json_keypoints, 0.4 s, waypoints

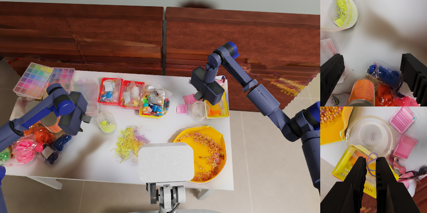R 616 -198 192, 0 0 -100, 82 58 0, 8. L 510 330 202, -1 -4 -100, -98 22 0, 50. Camera 79 13 1216, 44 -1 -90, -4 -100 0
{"right": {"points": [616.1, -197.5, 311.8, 604.7, -206.2, 191.8, 627.5, -190.0, 191.8]}, "left": {"points": [511.0, 334.8, 321.6, 475.8, 337.8, 201.8, 543.6, 322.4, 201.6]}}

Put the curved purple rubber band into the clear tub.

{"right": {"points": [620.4, -196.9, 243.5, 611.9, -203.5, 123.6, 628.0, -191.8, 123.5]}, "left": {"points": [511.0, 334.8, 321.7, 475.6, 337.8, 201.9, 543.8, 322.3, 201.7]}}
